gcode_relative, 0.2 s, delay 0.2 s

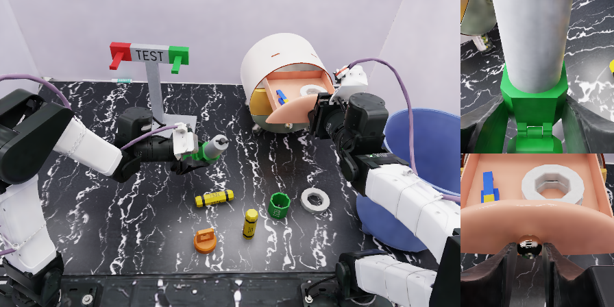R 348 -257 222, 98 12 -13, 12 -99 1, 22. L 324 5 97, 21 -96 -19, -87 -10 -47, 46. Camera -254 -10 708, 69 -6 -72, -2 -100 6

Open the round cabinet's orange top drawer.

T1 G91 G1 X-0.5 Y-0.1 Z0.1 A0.1 B-0.2 C0.0 S49.9
T2 G91 G1 X0.0 Y0.0 Z0.0 A0.0 B0.0 C0.0 S35.3
